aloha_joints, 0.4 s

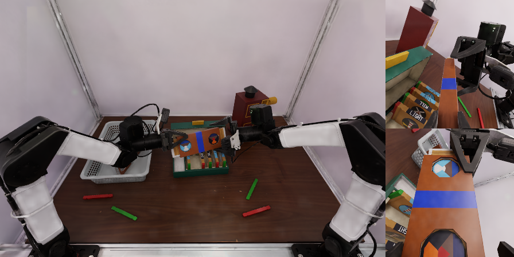R joints 27 101 59 16 -49 -84, 350 -78 183, 19 94 -29, 47 17 86, 94. L joints -35 102 49 49 37 -27, 335 43 202, 31 -95 -7, -81 -30 51, 21. Camera -176 10 659, 77 0 -63, 0 -100 0
[-0.605, 1.787, 0.854, 0.851, 0.647, -0.479, 0.22, 0.474, 1.762, 1.034, 0.277, -0.851, -1.471, 1.00]

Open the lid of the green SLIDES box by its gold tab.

[-0.606, 1.784, 0.851, 0.871, 0.649, -0.469, 0.00, 0.320, 1.755, 1.054, 0.089, -1.022, -1.614, 1.00]
